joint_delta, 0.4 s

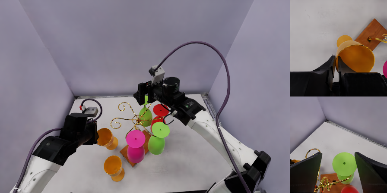R joints 34 93 98 -16 -5 8, 403 -2 392, 76 63 -18, 61 -78 -15, 78. L joints -19 60 66 -51 -6 -11, 265 227 243, 70 -11 -71, -11 -99 4, 5. Camera -51 6 831, 69 -3 -72, -5 -100 0

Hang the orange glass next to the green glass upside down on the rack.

R435482497541378753501 L553400413821473502495
